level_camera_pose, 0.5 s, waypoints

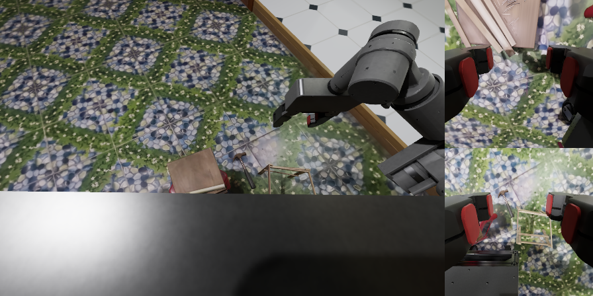R 265 654 420, 0 96 28, 100 0 -1, 106. L -580 938 23, -1 100 6, 99 0 17, 106. Base. Camera 957, 0 90 43, 100 -1 0
R566664355500596528600500499106 L355734256499600506599500517106 B500500500

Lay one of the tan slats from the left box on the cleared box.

L334743233497600504591501542106
